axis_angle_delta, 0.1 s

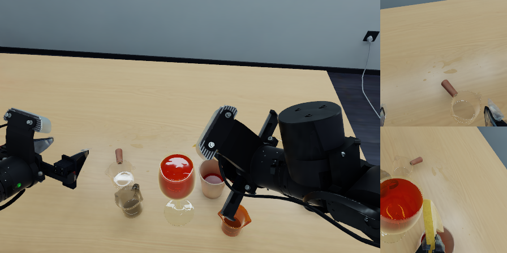R 237 -79 250, 56 64 -53, 83 -41 38, 6. L 266 222 193, 86 -26 -43, -28 -96 1, 87. Camera -30 -55 605, 68 6 -74, 9 -100 0

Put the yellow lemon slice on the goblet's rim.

right position: -1.0 1.3 0.2; rotation: -0.04 0.09 1.00 10.7; gripper: 0.3
left position: 0.0 0.0 0.0; gripper: 8.8
